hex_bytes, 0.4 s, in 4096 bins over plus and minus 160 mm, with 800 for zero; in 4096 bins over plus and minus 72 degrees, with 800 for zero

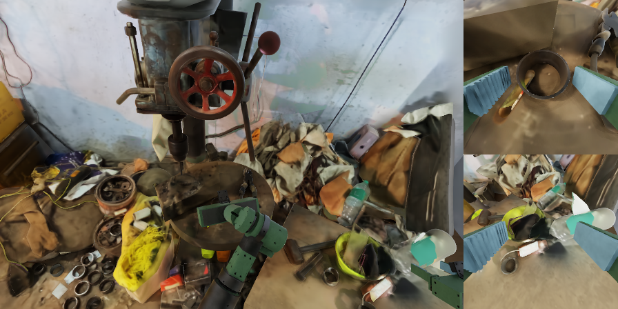R 601 683 350, -9 63 78, 99 0 12, 86. L -9 620 497, -19 71 68, 96 0 28, 82. Camera 918, 3 63 77, 100 -4 0

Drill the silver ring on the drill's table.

80080080080080080000082B7EE8A28058008050F0
